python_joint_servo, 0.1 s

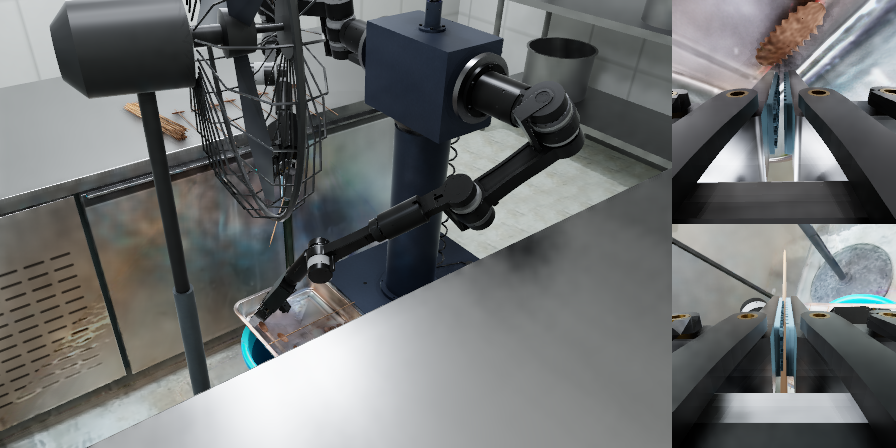R joints -9 29 -120 82 33 51, 418 -31 741, 40 68 -61, 30 -73 -61, 1. L joints 40 109 -12 101 -23 22, 527 -53 350, 38 -41 -83, 76 65 3, 3. Camera 1024 1099 1522, -46 -69 -56, -83 56 0
right.servo_j([-0.161, 0.502, -2.097, 1.431, 0.575, 0.884])
right.gripper.move(0.001)
left.servo_j([0.704, 1.909, -0.209, 1.766, -0.406, 0.382])
left.gripper.move(0.003)

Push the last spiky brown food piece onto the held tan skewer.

right.gripper.move(0.000)
left.servo_j([0.701, 1.890, -0.245, 1.798, -0.426, 0.352])
left.gripper.move(0.004)
